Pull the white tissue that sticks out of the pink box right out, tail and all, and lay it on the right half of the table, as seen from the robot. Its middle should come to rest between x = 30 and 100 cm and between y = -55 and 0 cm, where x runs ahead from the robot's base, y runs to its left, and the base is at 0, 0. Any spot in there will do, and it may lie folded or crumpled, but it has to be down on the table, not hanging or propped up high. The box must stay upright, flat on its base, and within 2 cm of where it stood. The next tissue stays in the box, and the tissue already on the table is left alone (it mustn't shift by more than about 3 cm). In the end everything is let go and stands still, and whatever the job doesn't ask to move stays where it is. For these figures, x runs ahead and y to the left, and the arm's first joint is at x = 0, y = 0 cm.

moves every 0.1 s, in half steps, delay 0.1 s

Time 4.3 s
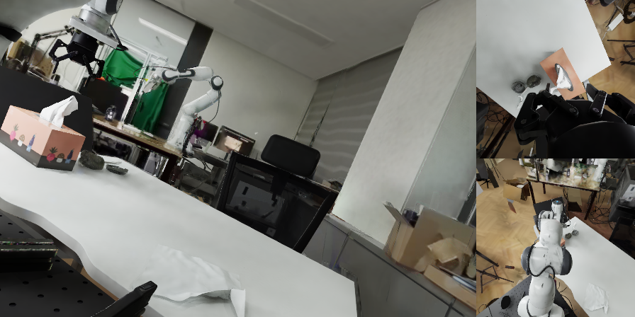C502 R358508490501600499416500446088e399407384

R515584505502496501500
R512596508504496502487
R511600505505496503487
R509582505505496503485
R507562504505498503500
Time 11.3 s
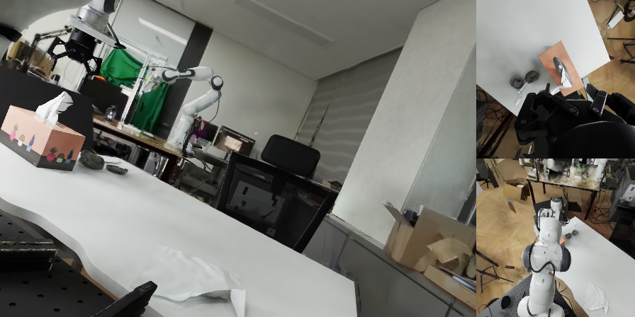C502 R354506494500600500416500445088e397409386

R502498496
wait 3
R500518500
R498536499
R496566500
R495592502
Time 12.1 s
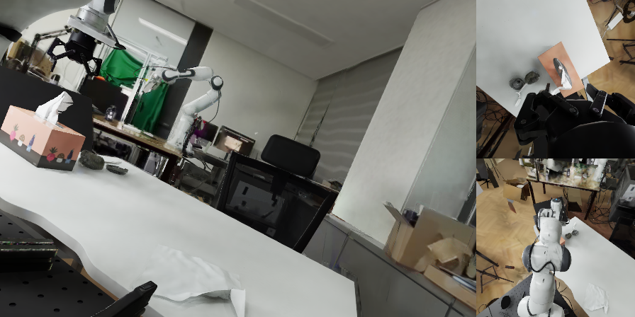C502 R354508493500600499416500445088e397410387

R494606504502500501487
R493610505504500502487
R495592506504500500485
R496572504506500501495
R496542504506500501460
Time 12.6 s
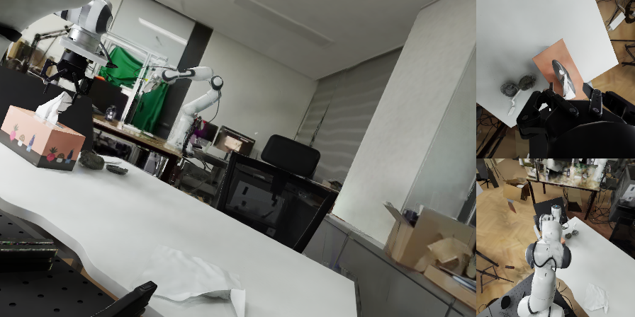C502 R354525493501600497416499445071e396415392

R496522504506500501460
R496508503506500501460
R496504503506500501460
R496504503506500501460
R497504501504500500463
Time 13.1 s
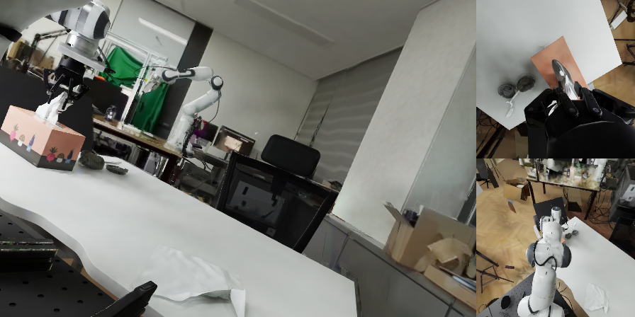C502 R353527494500600498416499445027e396416393

R500506500504500500473
R501504498503500499483
R504502497503500499491
R504498497501500498491
R504498497500500500492
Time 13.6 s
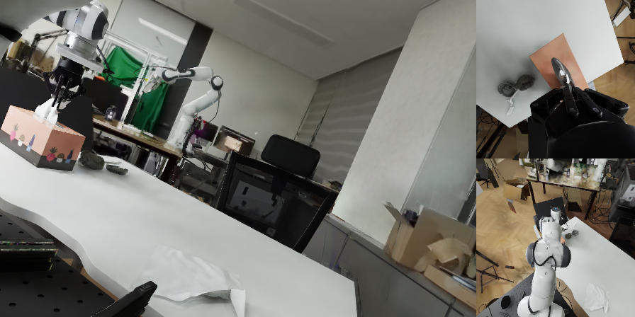C502 R353528494500600500417500445008e395416392

R504498497
R504498497
hold
hold
hold
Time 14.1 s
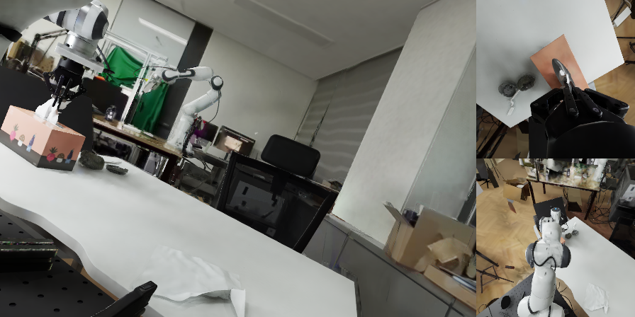C502 R353528494500600500416500445008e395415392

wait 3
R506486496
R515472492
R527450487
R534432481
R533414479
R528400476
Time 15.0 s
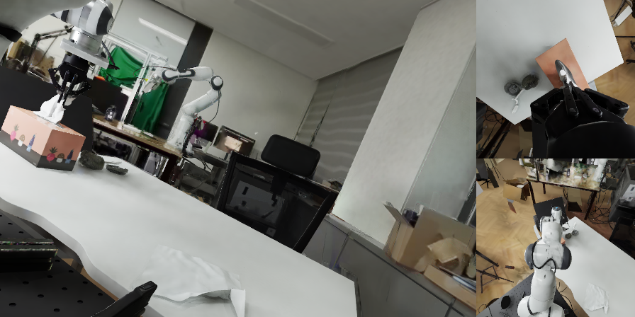C502 R358520494501600502416502446008e397411388

R516388477495496502492
R506382479495496502492
R500390482494498504492
R495398488494498504492
R492422494494498504492
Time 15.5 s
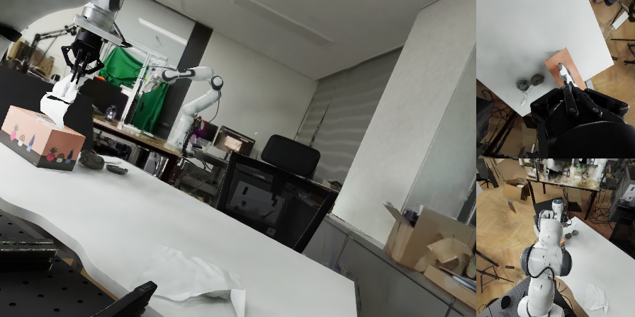C502 R361500491502600502416503446008e399405381

R492442498493496505492
R489468499493496505492
R488484501493496505492
R490494502495498506492
R490496502495498506492
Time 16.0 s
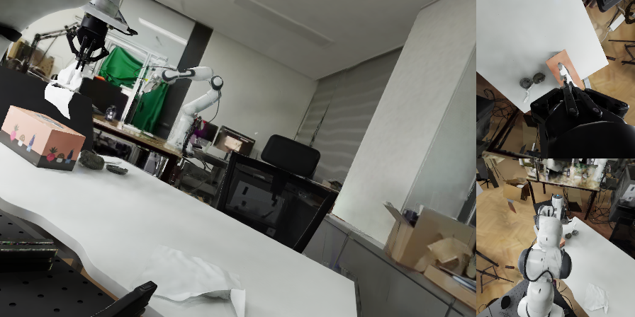C502 R361493491502600502416503446008e400403378

R490496502496498504492
R490496502496496504492
R492496503496498504492
R493498505
R495502506
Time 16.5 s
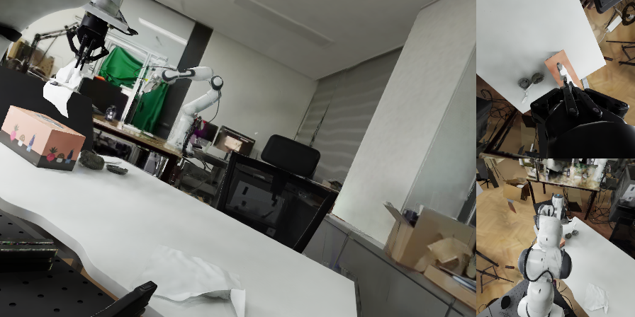C502 R361492490500600500416500445008e400403379

R495506506
R496506504
R497504501
hold
hold
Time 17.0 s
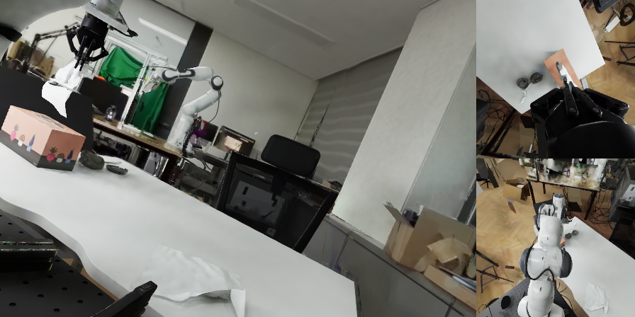C502 R360493491499600500417499445008e400404380

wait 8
R521498495502504496492
R539498493504508493492
R576500487506516488492
R609500479509524482492
R646504473512530477492
R667506471516536472492
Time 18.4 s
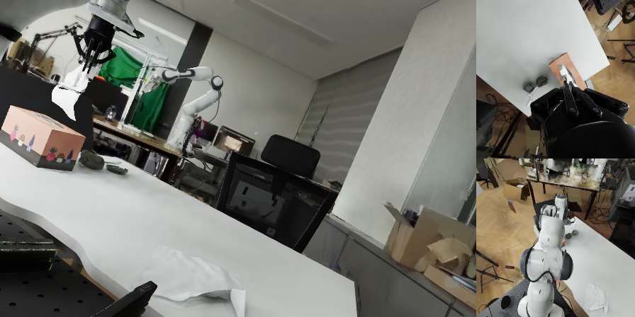C502 R372493490505600500412504453008e402402377

R680510468520540470492
R682516464520540470492
R680522463522540471492
R677526464522540471492
R675530465523540469492
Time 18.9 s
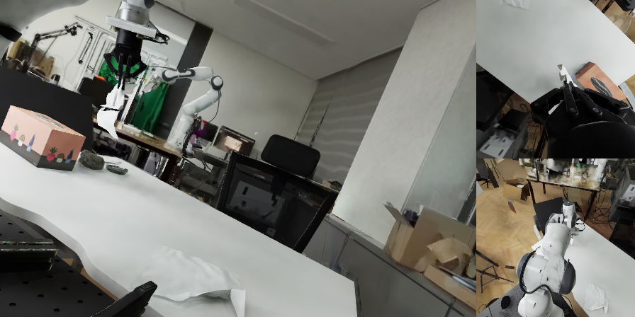C502 R406495485524597504405524478008e407397369

R672534466523540469492
R667540468522540471492
R664544469522540471492
R662550472522540471492
R660556476522538471492
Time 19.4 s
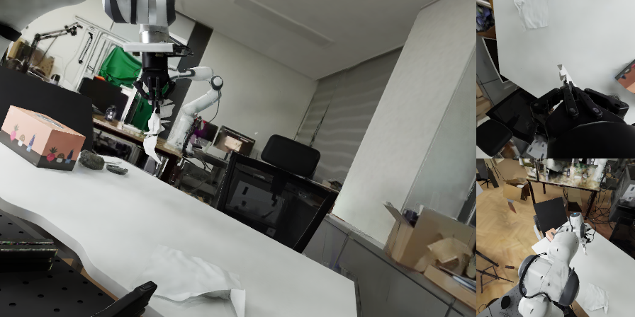C502 R440502479543590503410543508008e411396367

R658564481522538471492
R656572485522538471492
R654578488522538471492
R653582490522538471492
R654584493520538470492
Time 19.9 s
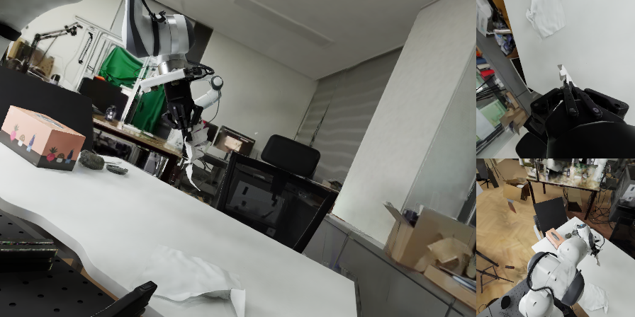C502 R471513472559580497425556536008e415399374

R655582496520538470492
R644586504518536469492
R631592511518534469492
R600598519515524474492
R575600525512512481492
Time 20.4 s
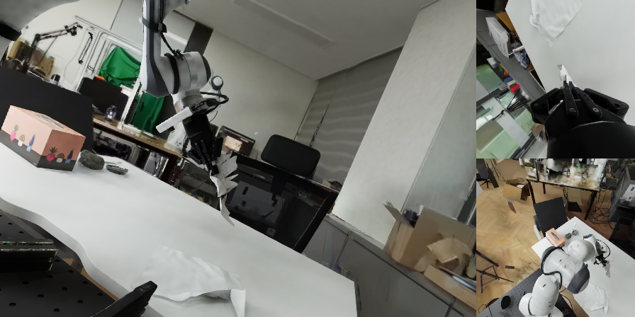C502 R497528466570570486449563559008e419409387

R551602528508502488492
R537602528506496492492
R524602528505494494492
R515604528504494496492
R511604528504492496492
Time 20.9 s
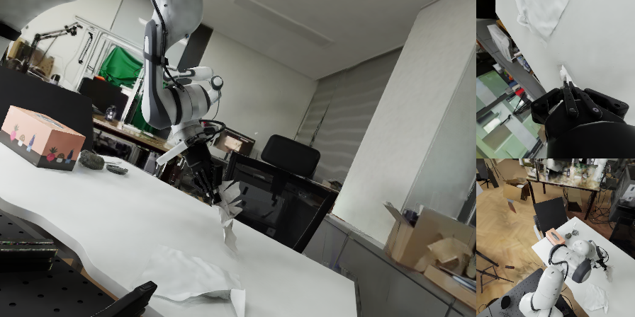C502 R503546466572568484454563562008e420421398

R509604527504492497492
R507588526504492497492
R508572524502492496492
R508550524504492497492
R505534525504492497492
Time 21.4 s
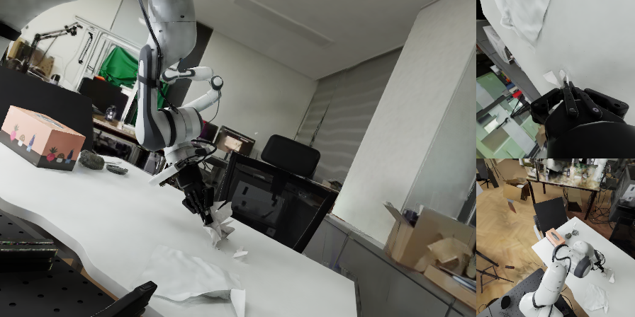C502 R503561466572567484454564562008e421430405

R504520522504492497537
R503514520504492497537
R502510519503492499536
R503510517503492499525
R503510517503492499516
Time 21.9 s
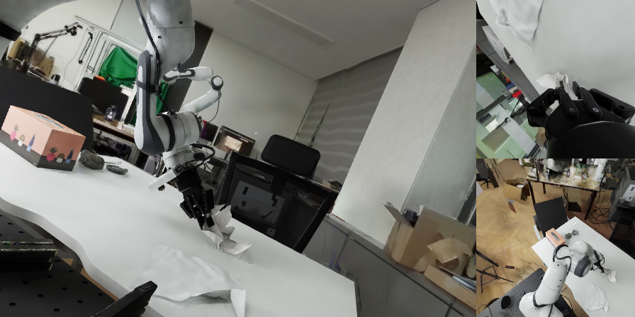C502 R503562467573567484455564562039e421432406

R503510517503492499506
R503510513503492499500
R503506508
R500504504
hold
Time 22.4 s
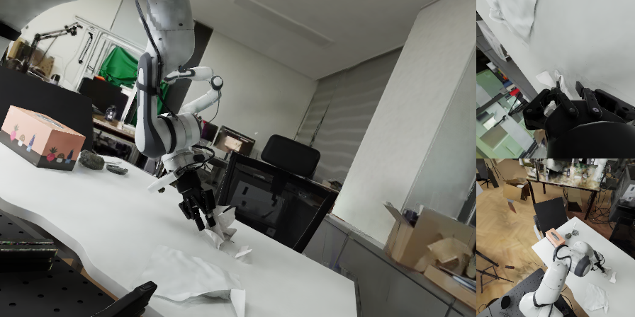C502 R504564469573567488453563561045e421433406

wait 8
R500498496
hold
hold
hold
hold
hold
hold
R487490500
R474480503
R454460506500502500509
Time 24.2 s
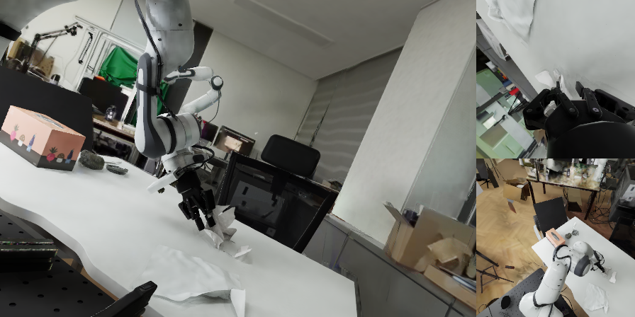C502 R503563470574567489452563561045e420432406

R439442505500502500509
R429418502497504501518
R422402499499504502511
R427386494498506504521
R431378490497506505512
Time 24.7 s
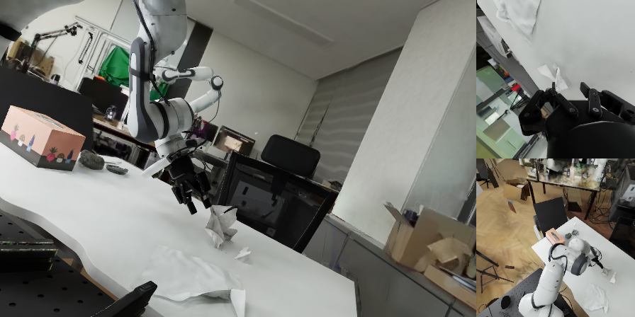C502 R493551474576565491453563562066e415425402

R445388485495506506519
R453400483494504508509
R463426479494504508511
R471448478494504508500
R479470480494504508500
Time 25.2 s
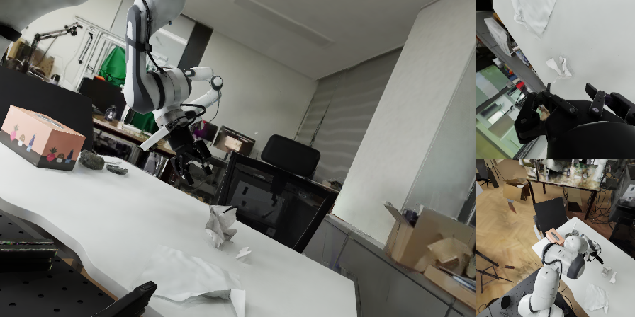C502 R486534475575565491454563563088e412415394

R484486483495504506500
R488492485493504505500
R487496487493504505500
R488494489493502505500
R488494489495502506500
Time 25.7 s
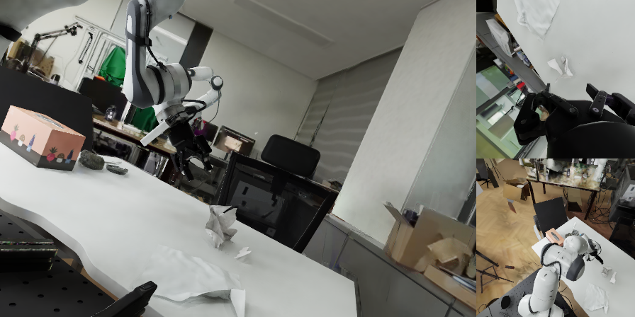C502 R485533473575565490454563562088e412413392

R490494493496502504500
R494494495
R497496496
hold
hold
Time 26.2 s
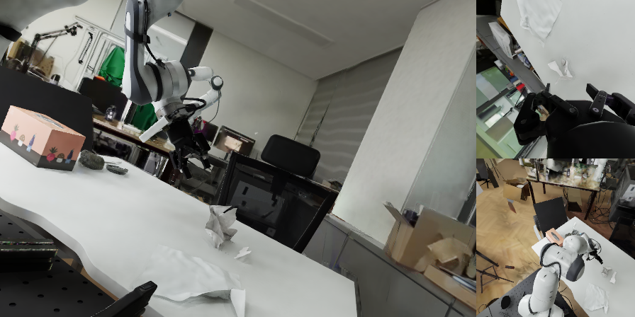C502 R484532473574566488453564561088e412413392

R503504499
R503502499
hold
hold
hold
hold
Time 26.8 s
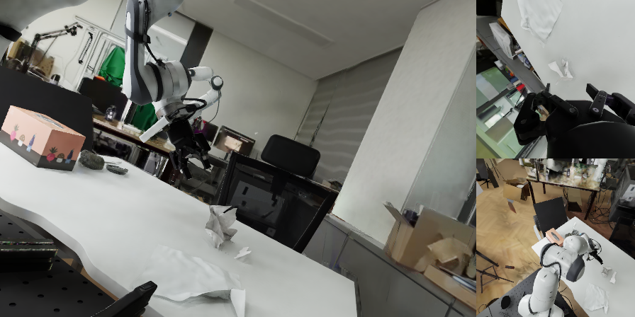C502 R484532472573567487453564561088e412412392

hold
hold
hold
hold
hold
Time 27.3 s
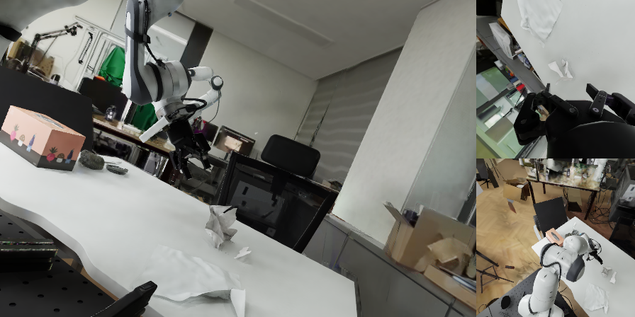C502 R484532472573567487453564561088e412412392

hold
hold
hold
hold
hold
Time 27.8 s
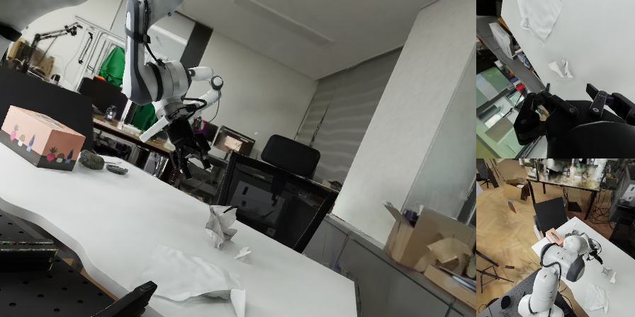C502 R484532472573567487453564561088e412412392

done
